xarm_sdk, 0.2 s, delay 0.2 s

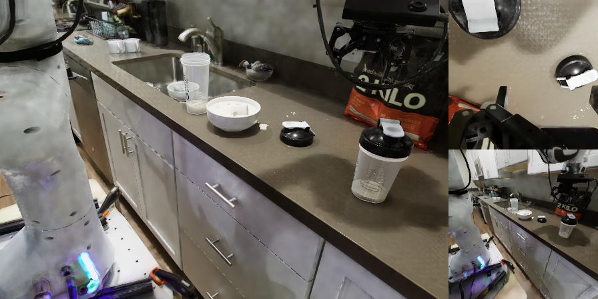R 579 -187 230, 16 11 -98, -49 87 2, 88. Camera -30 -484 416, 55 66 -51, 78 -63 2
arm.set_servo_cartesian([579.1, -186.9, 230.0, 178.9, 11.5, -150.6])
arm.set_gripper_position(850)

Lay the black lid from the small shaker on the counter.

arm.set_servo_cartesian([574.0, -291.3, 219.8, 179.8, 8.2, -146.8])
